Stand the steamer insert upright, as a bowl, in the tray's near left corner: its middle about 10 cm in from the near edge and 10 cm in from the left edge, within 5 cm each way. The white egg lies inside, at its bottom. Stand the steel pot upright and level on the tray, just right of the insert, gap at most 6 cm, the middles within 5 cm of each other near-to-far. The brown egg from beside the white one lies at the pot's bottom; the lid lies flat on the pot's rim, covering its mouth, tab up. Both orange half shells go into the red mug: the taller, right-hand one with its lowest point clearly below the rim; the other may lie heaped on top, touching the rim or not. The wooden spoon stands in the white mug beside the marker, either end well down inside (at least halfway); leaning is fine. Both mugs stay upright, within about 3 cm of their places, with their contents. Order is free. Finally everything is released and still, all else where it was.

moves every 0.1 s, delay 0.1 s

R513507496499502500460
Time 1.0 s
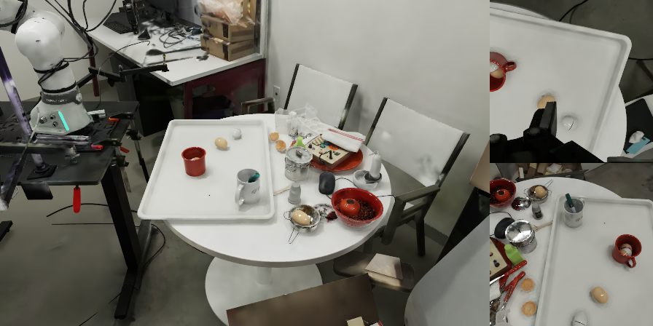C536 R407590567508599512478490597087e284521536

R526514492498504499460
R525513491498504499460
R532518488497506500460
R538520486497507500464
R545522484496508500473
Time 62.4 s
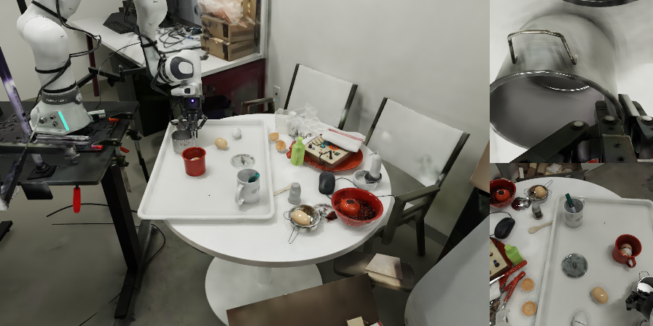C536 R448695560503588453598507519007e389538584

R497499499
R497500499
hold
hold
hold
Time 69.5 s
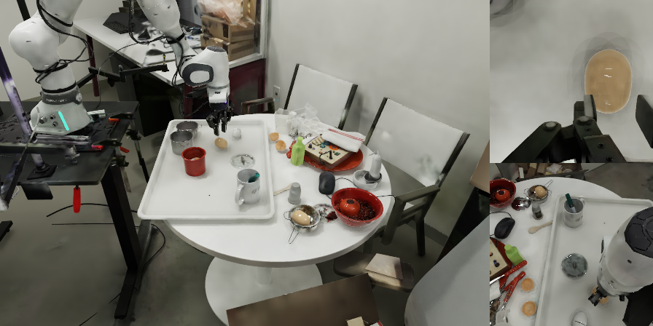C536 R476690563500600500568500574038e401538546

R498519503499494501525
R499525503499496500516
R503526503499497499507
R505527502499497499500
R507522501499498498500
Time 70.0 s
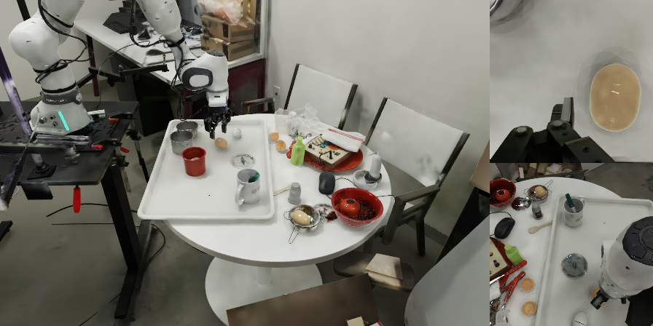C536 R473695564498600500564501577064e403541546

R508520500499498498500
R508518499499498498500
R507518499498498498500
R507518499498498498500
R507518499498499498500
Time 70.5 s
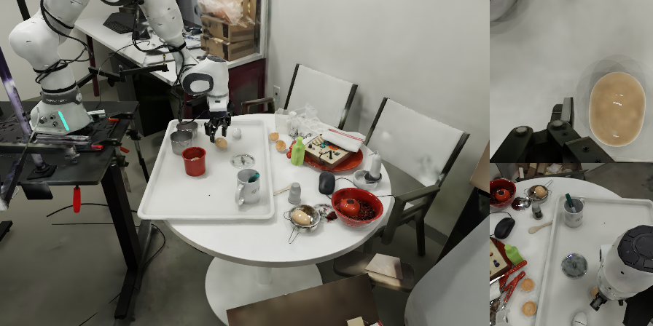C536 R473699565498600501564501577064e405544546

R507519499
R507516499
R507513499
R507510499
R506508499
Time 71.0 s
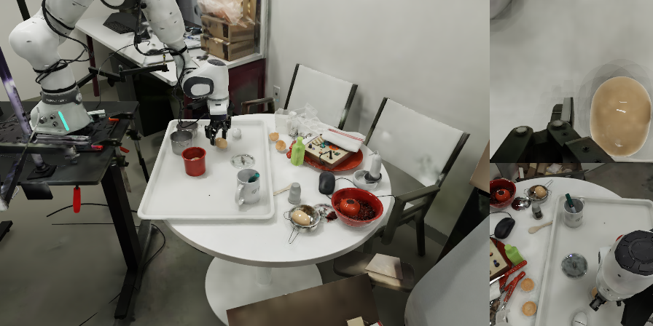C536 R474703564498600501563501578064e407547546

R505507500
R503505500
R502503500
hold
hold
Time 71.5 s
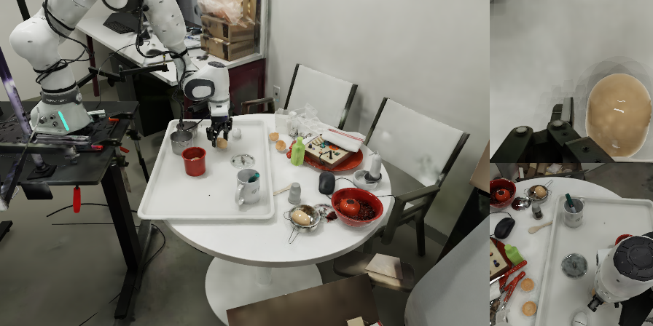C536 R475705564500600499563501578064e407549547

hold
hold
hold
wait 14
R499499500500500500460
R499499500500500500460
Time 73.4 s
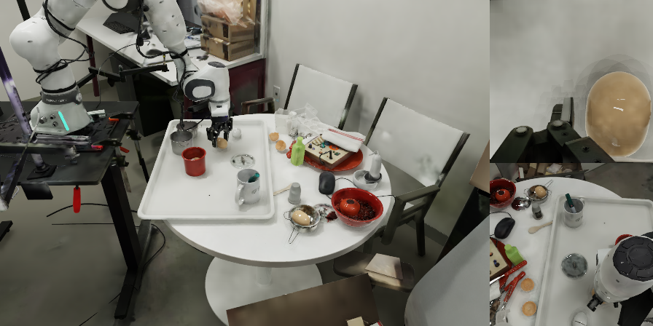C536 R475705564500600499563501578063e408549547

R499499500500500500460
R499499500500500500460
R498499500500500500460
R498499500500500500460
R499499500500500500460
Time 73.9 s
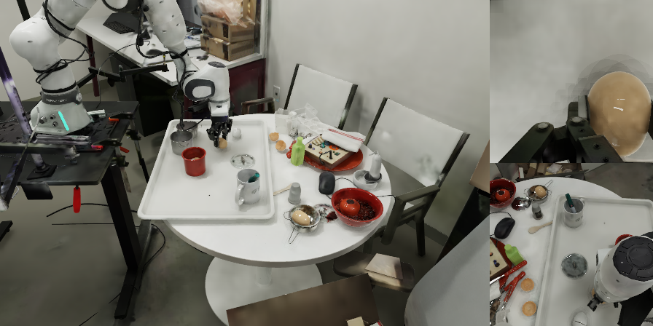C536 R475705564500600499563501578044e407549547

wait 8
R500491500
R500482500
R494472499
R486464499
R469459496
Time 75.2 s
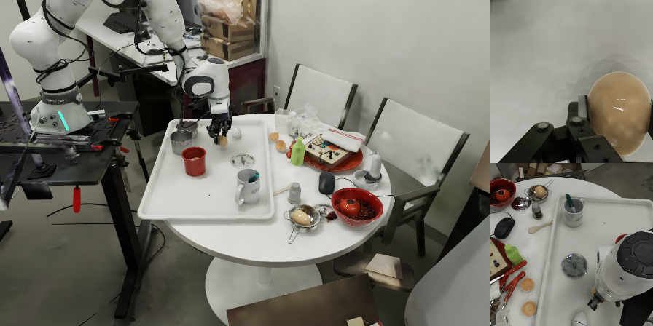C536 R475699564501600499563500578044e404544547

R455456495
R448459494
R446463494
R449468494
R451473494
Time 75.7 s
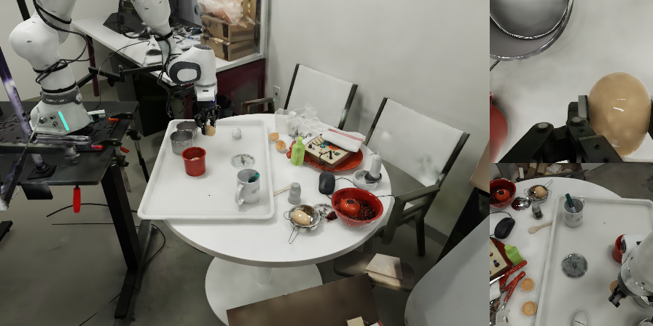C536 R462687562500600498563501578044e396531546

R455478495
R461482496
R467485497
R478488499
R483494499
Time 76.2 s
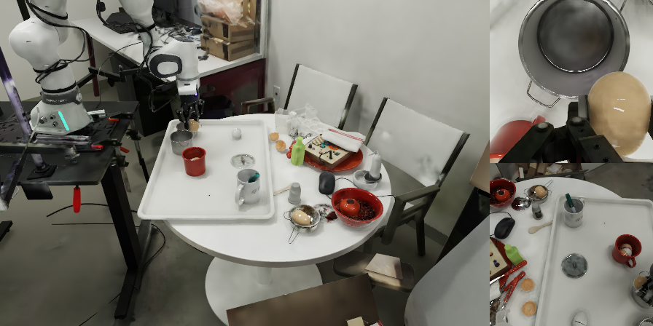C536 R446680559499600498563502578044e386522545

R487499500
R489503500
R491504499
R493504498
R495504497
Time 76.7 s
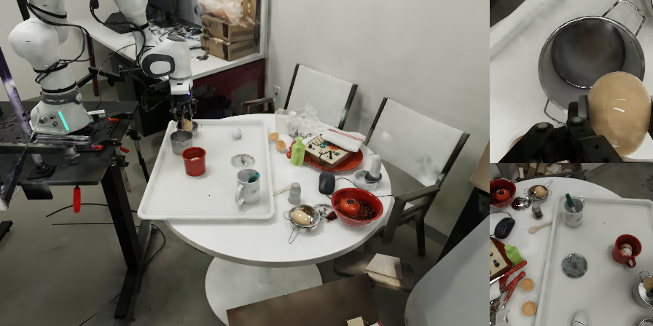C536 R440681560499600499563501578044e384520545

R495504497
R496504497
R499503498
R501502499
R503501499
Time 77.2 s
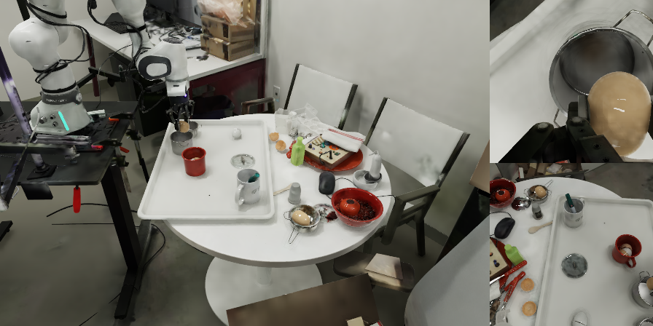C536 R438682559499600499563501578044e384520545

R504500500
R504500500
R504500500
R504500500
R504501500
R503501500
R503501500
R503501500
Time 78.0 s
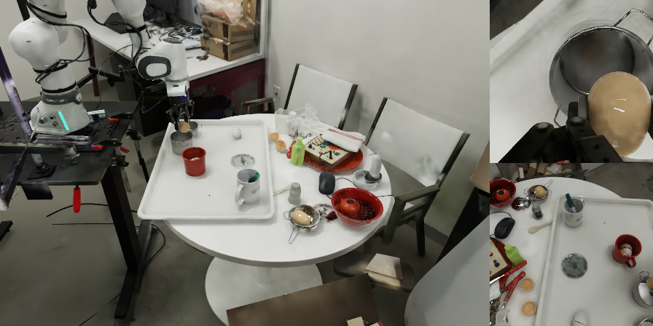C536 R438682559500600499563501578044e384520545

R503501500
hold
hold
hold
R499502500
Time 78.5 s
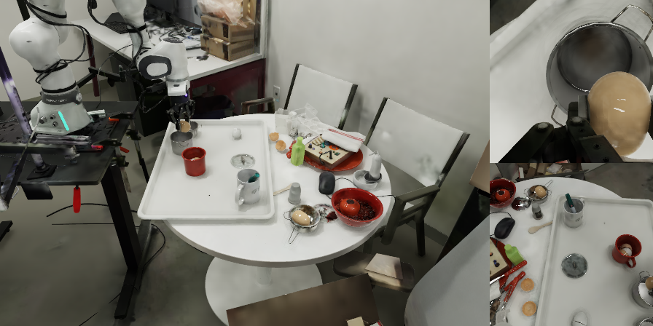C536 R439682559500600499563500578044e384520545

R499502500
R499502500
R499502500
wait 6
R494508500
R487517500
R487525501
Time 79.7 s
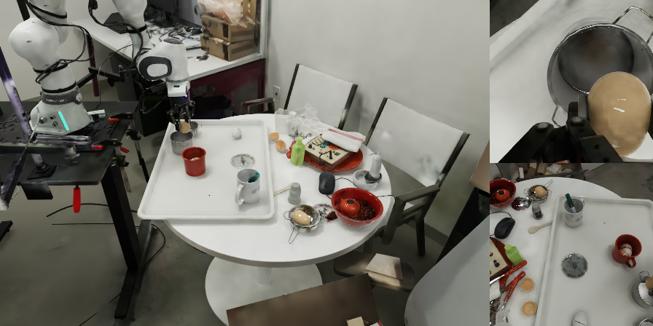C536 R438683559499600498563502578044e385521546

R490529502
R494522503
R498521503
R502518502
R504517502
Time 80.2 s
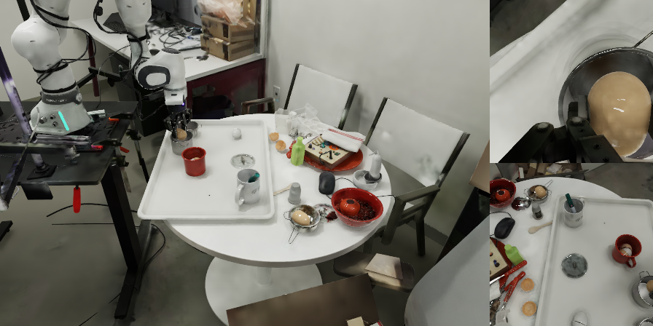C536 R434691559498600498563503578044e390526548

R504513502
R504512502
R504510502
R503510503
R503510503
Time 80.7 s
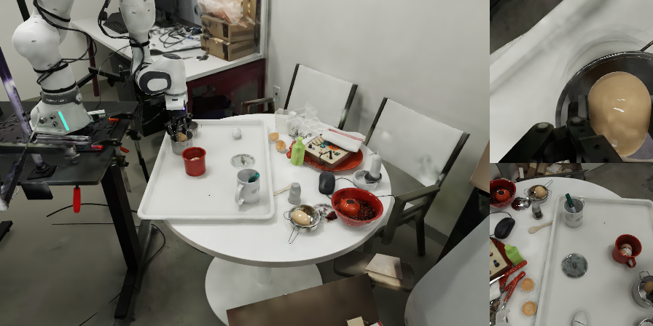C536 R434696558498600498563503578044e394530550

R503511503
R503510502
R503507502
R503504502
R503502502
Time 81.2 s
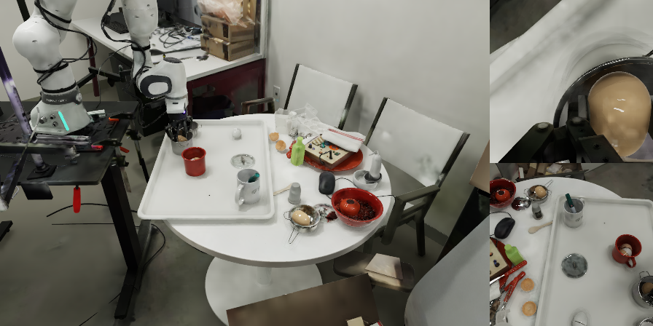C536 R434699558498600498563503578044e397532551

R503500503
R502500502
hold
hold
hold
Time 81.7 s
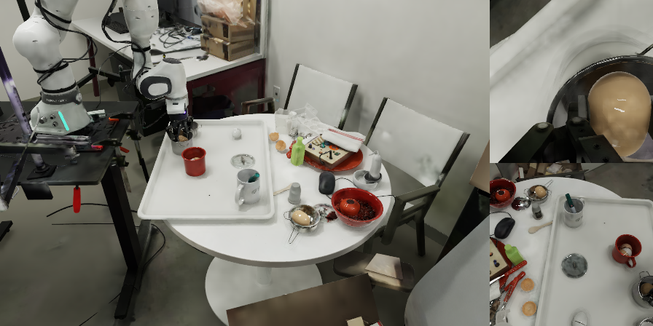C536 R436700559500600499563501578044e397533551

hold
hold
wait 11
R500499500501500500514
R500499500501500500507
R500499500501500500507
